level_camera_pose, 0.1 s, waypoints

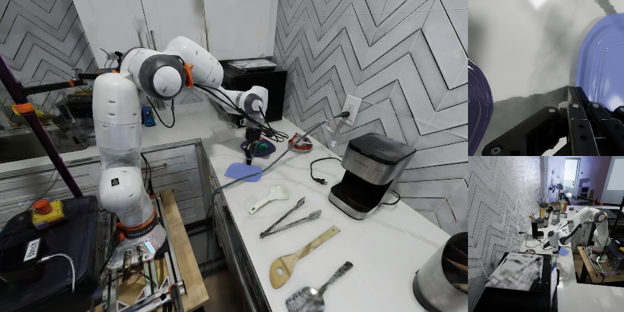R 65 556 743, -13 93 -35, -32 -38 -87, 3. Camera 573, -1 57 82, 100 2 0
R516639436487593465468462413003

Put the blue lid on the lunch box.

R516639436487592464469462413000
